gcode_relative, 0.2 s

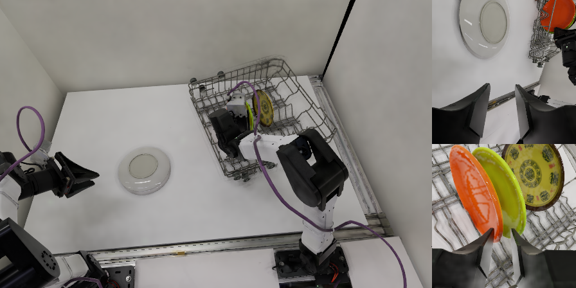R 451 -168 103, 84 -39 -38, -31 -92 26, 25. L 254 313 166, 58 -58 -58, 22 -57 79, 39. Camera -118 -34 846, 56 -3 -83, -8 -100 -2

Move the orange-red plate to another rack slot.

T1 G91 G1 X3.2 Y3.4 Z0.6 A0.6 B-0.3 C0.0 S0.0
T2 G91 G1 X0.0 Y0.0 Z0.0 A0.0 B0.0 C0.0 S39.9
